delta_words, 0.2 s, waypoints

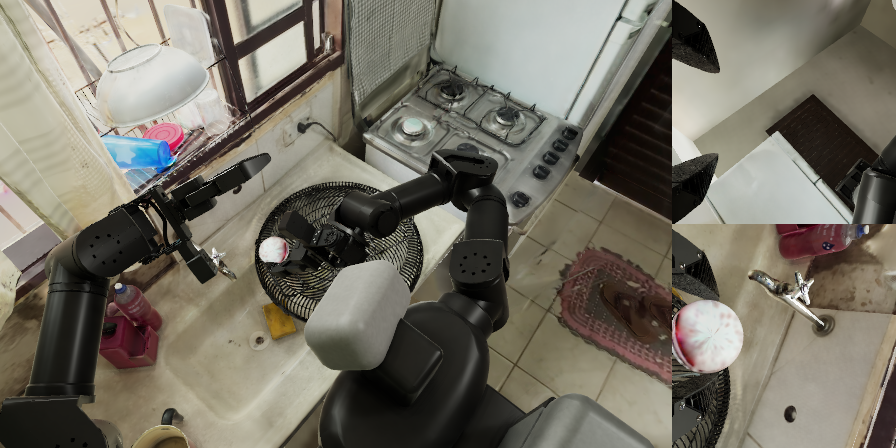R -155 942 586, -69 61 38, 35 -18 92, 73. L -108 538 516, 87 -24 44, -17 68 71, 80. Camera 1265, 0 82 58, 100 0 0

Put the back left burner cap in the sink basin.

R right 3 up 10 near 33 tipaway 2 ccw 4 tipleft 1 close 7 L right 0 close 1
